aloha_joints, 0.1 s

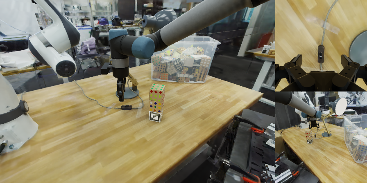R joints -186 -42 72 -120 -90 -41, 765 60 86, 1 0 -100, 58 -82 0, 85. Camera 368 486 431, 51 -71 -49, -82 -57 -2
[-3.239, -0.738, 1.259, -2.099, -1.572, -0.710, 1.00]

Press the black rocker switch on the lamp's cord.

done
